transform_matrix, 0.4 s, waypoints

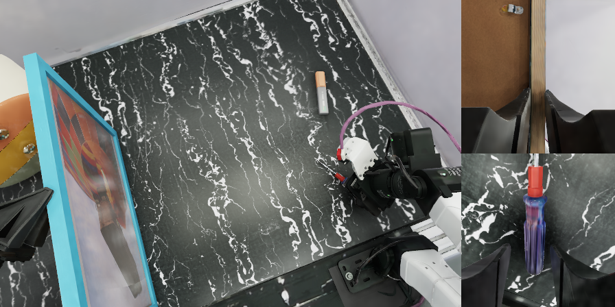R 153 -325 24, 28 20 -94, 51 -86 -3, 43. L 297 215 330, 75 -66 -1, 2 0 100, 15. Camera 142 2 757, 27 -10 -96, -35 -94 0
right matrix: 0.812 0.513 0.278 0.153 0.473 -0.858 0.201 -0.325 0.342 -0.032 -0.939 0.024; gripper: 0.043
left matrix: 0.664 0.023 0.748 0.297 0.748 0.005 -0.664 0.215 -0.019 1.000 -0.014 0.330; gripper: 0.015

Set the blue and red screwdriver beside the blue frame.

right matrix: 0.814 0.506 0.287 0.156 0.472 -0.863 0.183 -0.328 0.340 -0.014 -0.940 0.021; gripper: 0.026
left matrix: 0.663 0.022 0.748 0.297 0.748 0.004 -0.664 0.216 -0.017 1.000 -0.014 0.330; gripper: 0.000
